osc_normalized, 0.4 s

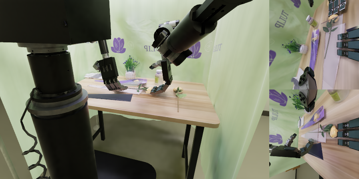R 577 -165 123, 20 96 -21, 56 6 83, 114, tips -112 -42 144, -160 -171 130, -135 -194 130, -109 -213 122. L 535 102 101, 96 0 -28, -16 -82 -55, 114, tips -111 41 144, -160 173 130, -134 194 129, -109 215 122. Camera -374 -331 408, 88 27 -38, 29 -96 0

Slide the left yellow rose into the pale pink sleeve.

[0.000, 0.041, 0.002, 0.025, -0.001, 0.012, -0.99, 0.000, 0.000, 0.000, 0.000, 0.000, 0.000, 0.000, 0.000, 0.000, 0.000, 0.000, 0.000, 0.000, 0.000, 0.000, 0.000, 0.000, 0.000, -1.00, 0.000, 0.000, 0.000, 0.000, 0.000, 0.000, 0.000, 0.000, 0.000, 0.000, 0.000, 0.000]
